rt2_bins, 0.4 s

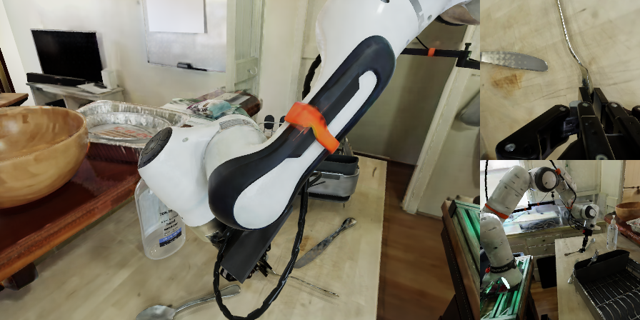R 492 221 32, -39 -36 -85, 26 84 -48, 7. Camera 384 605 480, 36 -81 -46, -91 -42 3

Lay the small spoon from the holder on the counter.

0 128 128 128 128 128 128 177
